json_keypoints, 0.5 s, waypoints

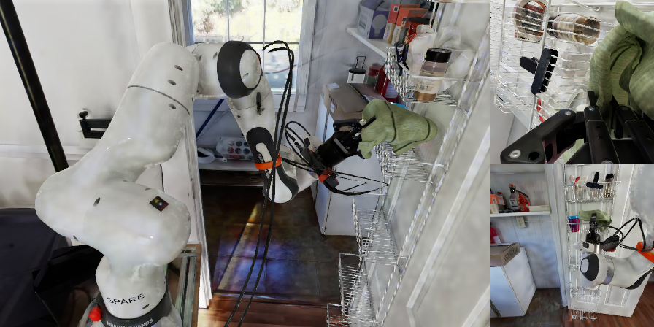R 562 332 337, 58 -26 77, 67 -39 -63, 13. Camera 179 -369 669, 6 84 -54, 100 -7 1
{"arm": {"points": [492.6, 363.1, 244.4, 551.4, 338.9, 347.5, 573.5, 326.1, 326.6]}}

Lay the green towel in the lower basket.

{"arm": {"points": [497.8, 361.2, 282.3, 552.9, 336.5, 386.4, 567.6, 328.2, 374.7]}}
